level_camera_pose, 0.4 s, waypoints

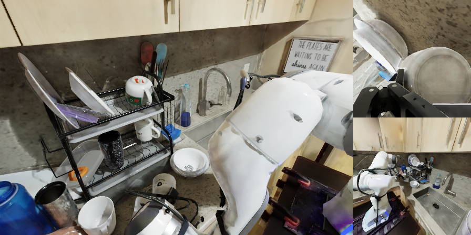R -55 573 385, 16 49 85, -74 64 -23, 80. Camera 633, -1 52 86, 100 2 0
R486643346516549585426564477080

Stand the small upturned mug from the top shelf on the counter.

R484646346516550585425562477045
